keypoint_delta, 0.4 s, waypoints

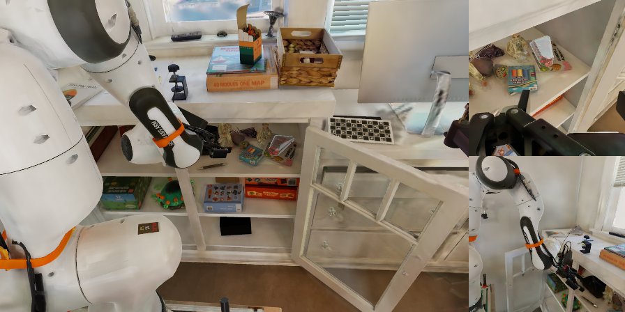R -83 578 752, 62 48 62, 71 -1 -71, 88. Camera 853, -4 64 76, 100 7 0

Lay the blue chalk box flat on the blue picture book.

R477669522483472516498475533
